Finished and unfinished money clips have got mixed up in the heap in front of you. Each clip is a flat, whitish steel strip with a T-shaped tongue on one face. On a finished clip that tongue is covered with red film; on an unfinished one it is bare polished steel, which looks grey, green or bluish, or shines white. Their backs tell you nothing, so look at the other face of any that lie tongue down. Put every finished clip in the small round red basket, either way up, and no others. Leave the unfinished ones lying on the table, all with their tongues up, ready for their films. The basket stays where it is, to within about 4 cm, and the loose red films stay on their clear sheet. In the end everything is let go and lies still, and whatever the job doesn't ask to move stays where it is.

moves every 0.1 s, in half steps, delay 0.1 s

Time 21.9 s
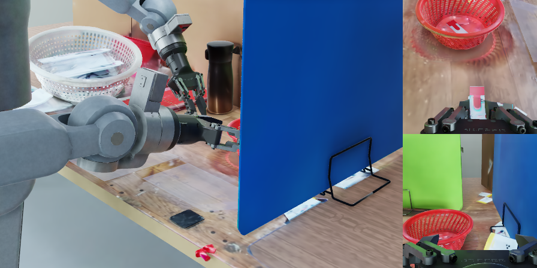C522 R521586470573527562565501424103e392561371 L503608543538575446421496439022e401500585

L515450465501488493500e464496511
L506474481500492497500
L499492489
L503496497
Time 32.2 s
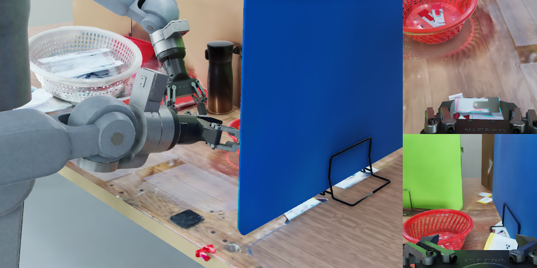C522 R521586470573527562565501424103e392561371 L497613538526583451412500452064e400504585

L501496493
L501496496
L501496496
L501496496
L501496496
L500498497
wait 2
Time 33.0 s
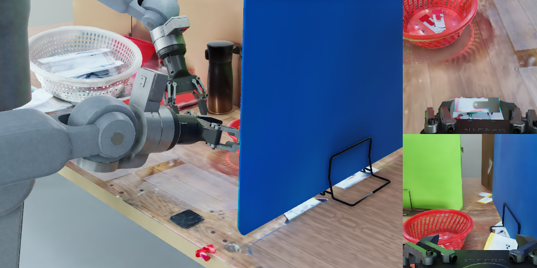C522 R521586470573527562565501424103e392561371 L497612537527583451412500453064e399504585

hold
L499502483493500496500
L498504466488500492500
L491518447482498490500
L490524433478498489500
L490534454486500495500
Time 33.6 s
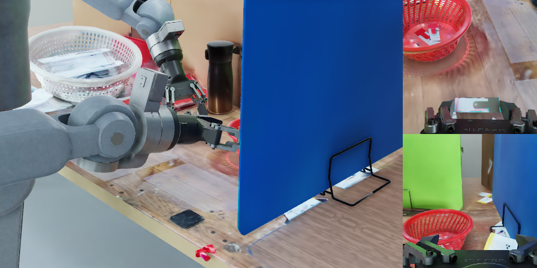C522 R521586470573527562565501424103e392561371 L497613529532576443412501452064e398507585

L496538480493500499500
L504528498e502526494
L500520506e497520497
L502508504501500501515
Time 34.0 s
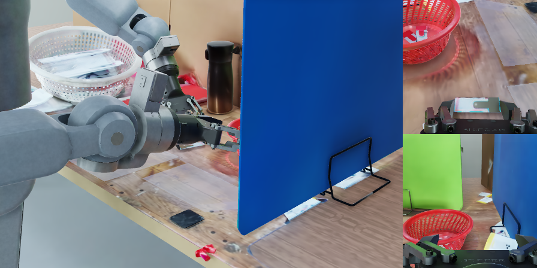C522 R521586470573527562565501424103e392561371 L496618524533572439412500453064e397513584

L502504504503500500515
L502502504501500499512
hold
L499482507
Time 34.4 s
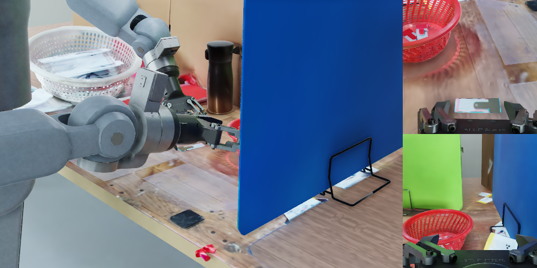C522 R521586470573527562565501424103e392561371 L496619524533572439412500453078e397513584

L495464512
L495450512
L496450507
L497470503
